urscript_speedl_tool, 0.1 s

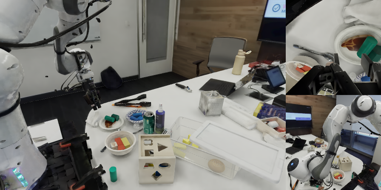R -270 511 880, 33 89 -32, 25 24 94, 43. Camera 636, 0 44 90, 100 1 0

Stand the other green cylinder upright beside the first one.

speedl(in_tool([0.067, 0.095, -0.028, -0.18, -0.43, 0.55]), a=5)
rq_move(131)
